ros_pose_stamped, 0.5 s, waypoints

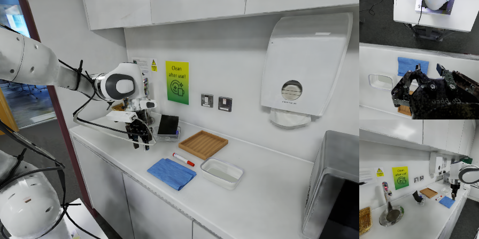R 382 23 150, -7 -16 -98, -18 97 -14, 55. Camera 28 -549 569, 66 64 -41, 69 -72 -2
pose: {position: {x: 0.3822, y: 0.0232, z: 0.1496}, orientation: {x: 0.087, y: -0.992, z: 0.076, w: 0.043}}
gripper: {position: 0.0552}

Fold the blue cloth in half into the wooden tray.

pose: {position: {x: 0.4827, y: 0.0191, z: 0.1058}, orientation: {x: 0.029, y: -1.000, z: 0.003, w: 0.000}}
gripper: {position: 0.0341}
